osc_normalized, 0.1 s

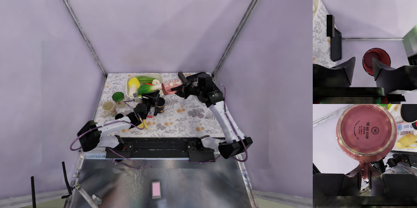R 269 -85 373, 52 74 -43, -46 -18 -87, 14. L 293 15 303, 95 -32 3, -3 3 100, 45. Camera -181 11 972, 51 1 -86, 1 -100 -1

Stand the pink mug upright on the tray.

[0.000, 0.000, 0.000, 0.000, 0.000, 0.000, 1.00, 0.000, 0.000, 0.000, 0.000, 0.000, 0.000, -0.06]
